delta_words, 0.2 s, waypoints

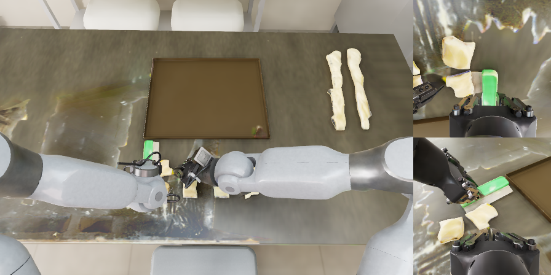R -95 833 314, -57 77 29, 46 0 89, 9. L -187 818 338, -17 81 55, -98 -18 -5, 30. Camera 843, 1 88 47, 100 -1 0

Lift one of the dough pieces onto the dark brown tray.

R left 2 up 2 away 1 tipaway 0 close 1 L down 1 ccw 1 close 30
